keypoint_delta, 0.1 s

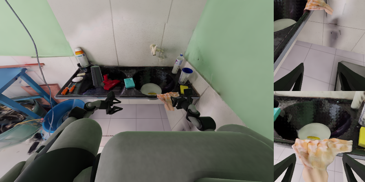R 295 483 397, -18 34 92, 98 0 19, 78. L -109 506 337, 84 47 27, 31 0 -95, 56. Base. Camera 609, 1 73 69, 100 -1 0

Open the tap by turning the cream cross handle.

R500500500495500499504500501 L500500500499500504502500496 B510500500
